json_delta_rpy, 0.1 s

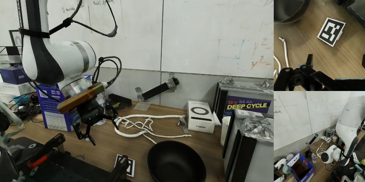R 306 30 100, 3 -53 -85, -75 55 -37, 84. Camera 1 -245 416, 84 42 -34, 44 -90 -3

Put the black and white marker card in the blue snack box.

{"arm": {"position": {"x": -1.7, "y": -3.4, "z": -2.5}, "rotation": {"roll": -1.2, "pitch": 2.2, "yaw": 3.2}}}
